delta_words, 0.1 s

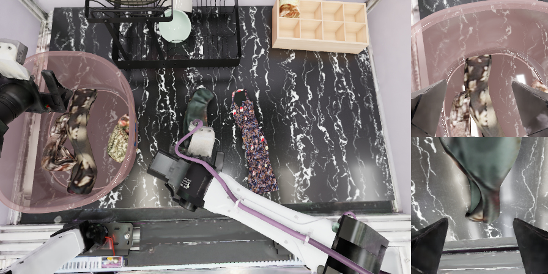R -21 655 20, -1 95 30, 99 5 -13, 87. L -382 546 230, 10 61 78, 99 1 -13, 87. Camera 718, 2 98 19, 100 -2 0

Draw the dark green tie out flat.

R right 6 down 2 near 3 tipnear 1 cw 2 tipright 4 L right 5 down 61 away 18 tipnear 1 cw 4 tipright 1 open 1
